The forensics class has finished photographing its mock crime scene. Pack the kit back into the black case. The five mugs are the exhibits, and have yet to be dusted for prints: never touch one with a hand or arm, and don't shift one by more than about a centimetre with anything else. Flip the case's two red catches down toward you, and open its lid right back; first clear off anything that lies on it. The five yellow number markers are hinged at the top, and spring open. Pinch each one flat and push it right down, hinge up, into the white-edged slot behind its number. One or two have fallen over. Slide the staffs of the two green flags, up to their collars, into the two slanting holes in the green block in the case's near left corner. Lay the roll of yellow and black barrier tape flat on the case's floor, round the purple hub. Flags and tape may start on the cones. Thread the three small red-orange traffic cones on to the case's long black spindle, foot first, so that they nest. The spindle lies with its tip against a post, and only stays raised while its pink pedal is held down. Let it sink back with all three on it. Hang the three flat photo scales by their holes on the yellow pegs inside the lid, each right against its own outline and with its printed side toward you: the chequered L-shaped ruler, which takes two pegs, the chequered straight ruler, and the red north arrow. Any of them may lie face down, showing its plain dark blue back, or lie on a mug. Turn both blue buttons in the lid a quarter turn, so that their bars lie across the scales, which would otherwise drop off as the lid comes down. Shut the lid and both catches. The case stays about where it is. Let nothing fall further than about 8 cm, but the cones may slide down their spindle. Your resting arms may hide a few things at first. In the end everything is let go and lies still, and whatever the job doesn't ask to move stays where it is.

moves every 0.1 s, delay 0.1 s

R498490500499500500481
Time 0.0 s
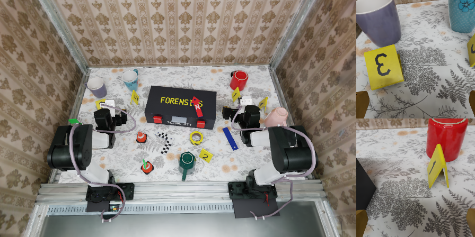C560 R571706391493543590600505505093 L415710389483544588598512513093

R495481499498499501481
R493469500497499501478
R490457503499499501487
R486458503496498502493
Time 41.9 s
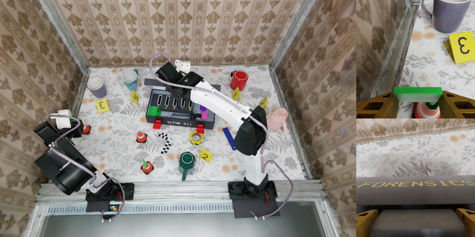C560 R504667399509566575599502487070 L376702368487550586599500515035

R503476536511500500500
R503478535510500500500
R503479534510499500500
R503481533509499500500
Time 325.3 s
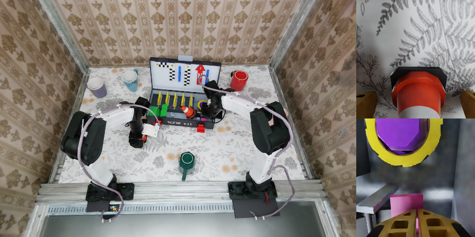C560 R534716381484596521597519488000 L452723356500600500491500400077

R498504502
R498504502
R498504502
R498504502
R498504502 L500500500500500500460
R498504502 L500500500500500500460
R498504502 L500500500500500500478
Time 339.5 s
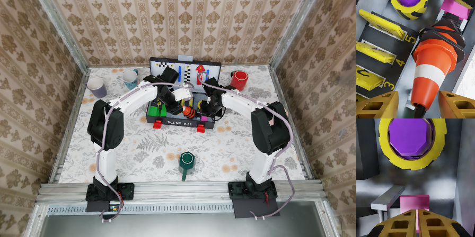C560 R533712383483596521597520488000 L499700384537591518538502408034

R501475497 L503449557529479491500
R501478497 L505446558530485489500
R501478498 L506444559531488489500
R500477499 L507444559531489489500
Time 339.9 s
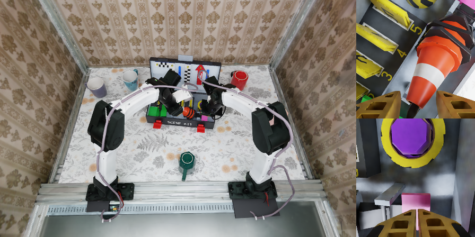C560 R533711382484597520597519488000 L498701384533593519546502411031

R500479499 L507443559531490489500
R500484499 L507443559531490489500
R501492498 L507443559531491489500
L507443559532491489500
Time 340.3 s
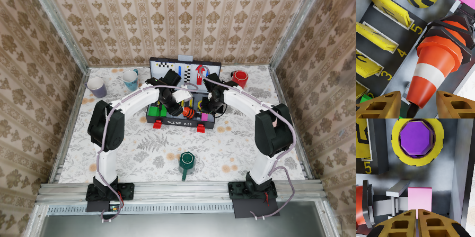C560 R533705382483596522597520489000 L498701384533593519547502412031

R500502499 L507443559532491489500
R500502500 L507443559532491489500
R500502501 L507443559532491489500
R500502501 L507443559531491489500
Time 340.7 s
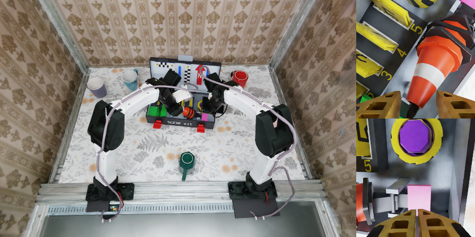C560 R533705382483596522597520489000 L498701384532593519547502412031

R500500500 L500500500500500500500
hold
L499498503
L497497506
L497498506
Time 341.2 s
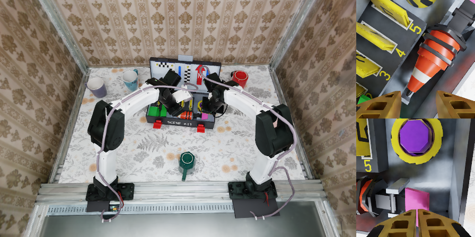C560 R533705382483596522597520489000 L498702383533593519547501412031

L497498506
L497498506
L497498505
L497498504
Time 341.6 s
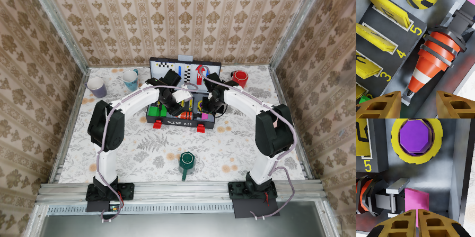C560 R533705382483596522597520489000 L498701384533592519547502412031

L498498503
L498487504
L498476506
L499465511504496500500
L498460514505492500500
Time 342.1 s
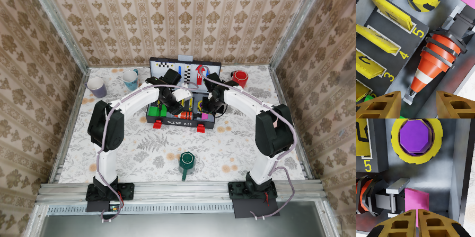C560 R533705382483596522597520489000 L499696386534591523547504412031

R500489501 L494470515507486501500
R500478502 L493478516509481501500
R500469509505499498500 L493483518511478499500
R500466513510499496500 L496481522514476496500
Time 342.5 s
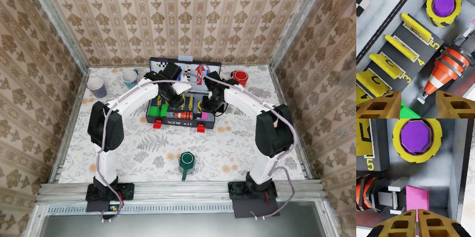C560 R533700383483596522597520489000 L498692391529590533560510420030

R503472516516499493500 L499478523517476493500
R504477520521499490500 L501473524519476490500
R504481524525499488500 L501467526521476488500
R503485531529499488500 L501462528522475486500
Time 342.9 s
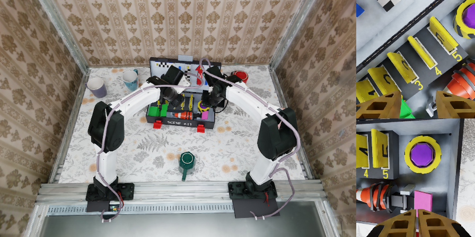C560 R533692386487592536598517492000 L497694396522585547575516436030

R504488534530501487500 L501460528523476485500
R504487537531503488500 L501460527523476484500
R503482540533504489500 L501461526522476483500
R503478540534505490500 L501459526522476481500
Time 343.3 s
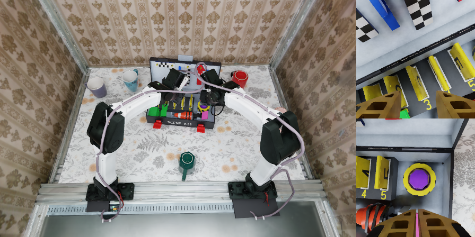C560 R534692393496583555600508495000 L497692403517575564588517456030

R502475541535507491526 L501459526522477480500
R502474540533508492526 L500462524521479481500
R502476533528507494517 L500465520518483484500
R502482530523507496500 L501470518515486487500
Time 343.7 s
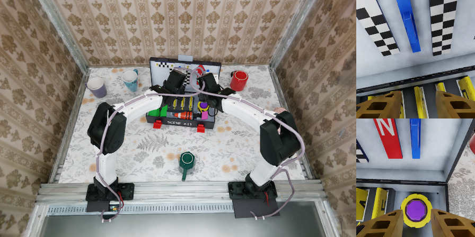C560 R534687402504567574600503492025 L497688409513562577597510476030

R503490525518506496500 L502476517513489489500
R502496522514505496500 L502482515510491491500
R502503520511504496500 L502487514509492492500
R502508517508504496500 L502492513507493494500
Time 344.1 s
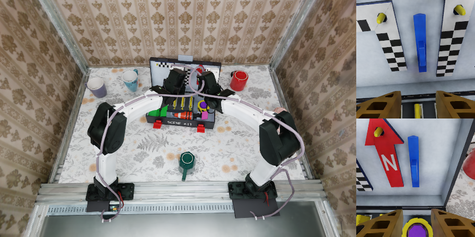C560 R534682407507557582599503489025 L498683413512555583599503484030

R502511515506503496500 L502496513506495496500
R503512515505503497500 L502497513505496497500
R504512515505503497500 L502495513504497497500
R503511512504503497500 L501493511504497497500
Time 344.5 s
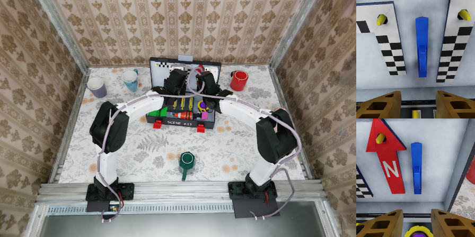C560 R533684409508555583599503489025 L498686414511554584599502486030

R503509510504503497500 L502489510505497497500
R504508509504503498500 L503487509505498497500
R504507509504503498500 L503486509505498497500
R504508508503503498500 L503487509505498497500
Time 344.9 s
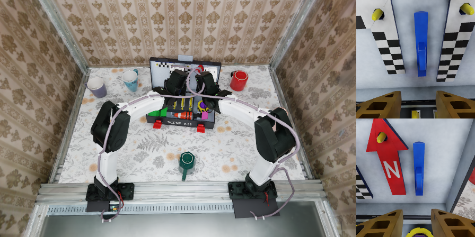C560 R533684410507554584599503489025 L498686414511554584599502486030

R504508508503503497500 L502487509505498497500
R504508506503503498500 L502488508504498498500
R503504505503502499500 L501490505503498498500
R502500503 L499494503
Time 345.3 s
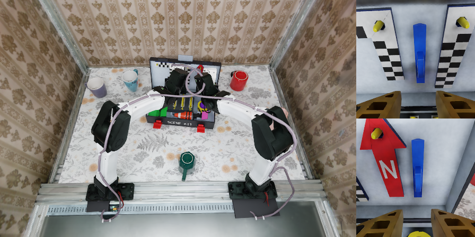C560 R534687411511553584599500487025 L499683416511550586599500487030

R501497503
R500497501
hold
hold
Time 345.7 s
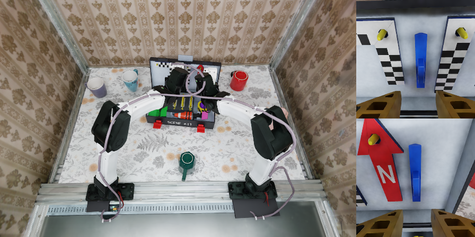C560 R534686412511551586599501487025 L499683417511550586599500488030

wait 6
R500500506498499500500 L501504505498500500500
R501500512 L502506510497501500500
R501499516 L503507513496501500500
R498498518 L503508512495501501500
R495496516 L504510508495502501500
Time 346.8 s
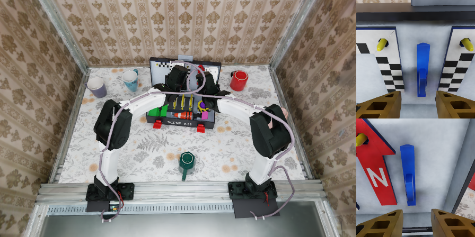C560 R536687415513552585599500485025 L499682421509549587599499490030

R494496514498497500500 L505510505495503501500
R495497513498497500500 L505511504495503501500
R495498512 L504511505495503501500
R496499512 L504510505496503501500
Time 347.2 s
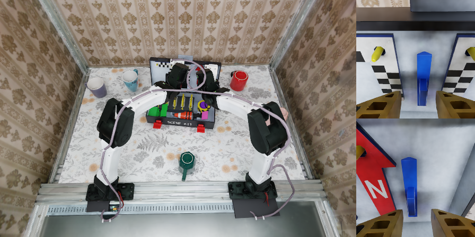C560 R536687418513552585599500486025 L500683424509550586599499490030

R495499510 L504510503496503501500
R495498507 L504509500496503501500
R495497505 L504508499496504501500
R494496505 L503507498496503501500
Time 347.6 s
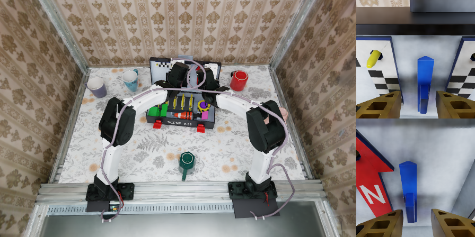C560 R536688419512552584599499486025 L500684425509550586600499490030

R495496505 L503506498496503501500
R495496505 L503506498496503501500
R496497503 L503506498497503501500
R498499501 L502506498497502501500
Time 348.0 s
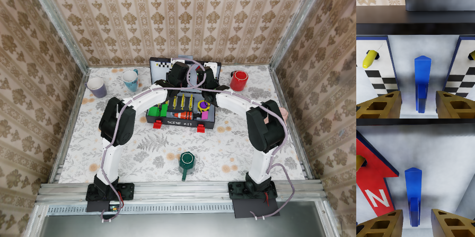C560 R535686420511552585599500487025 L500685425511552585599498489030

L501505499
L500502500
hold
L500498501
